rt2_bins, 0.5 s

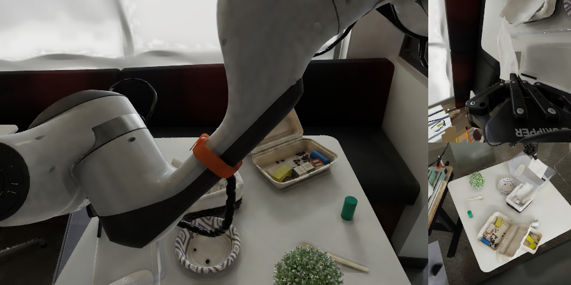R 748 301 214, 60 -47 -65, -53 38 -76, 4. Camera 275 467 581, 56 -61 -56, -77 -64 -8

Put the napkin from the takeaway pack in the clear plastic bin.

0 135 142 127 129 129 128 255
